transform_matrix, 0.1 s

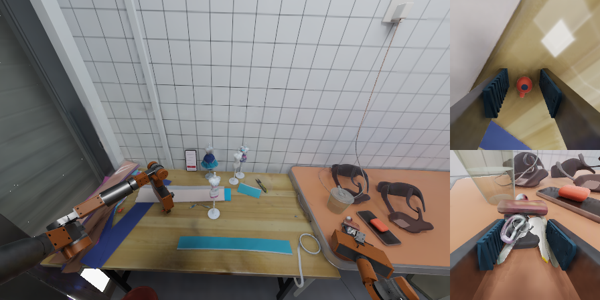R 415 -568 68, 78 -49 -38, -53 -85 0, 47. L 570 308 12, -1 0 -100, -75 -66 1, 37. Base. Camera 56 -1 739, 83 0 -56, 0 -100 2
right matrix: 0.320 -0.532 0.784 0.415 -0.199 -0.847 -0.493 -0.568 0.926 0.002 -0.376 0.068; gripper: 0.047
left matrix: 0.663 -0.748 -0.007 0.570 -0.748 -0.663 -0.001 0.308 -0.004 0.006 -1.000 0.012; gripper: 0.037
base: 0.000 0.000 0.000

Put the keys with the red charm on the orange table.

right gripper: 0.041
left matrix: 0.663 -0.749 -0.006 0.570 -0.749 -0.663 -0.001 0.308 -0.003 0.005 -1.000 0.012; gripper: 0.031
base: 0.000 0.000 0.001
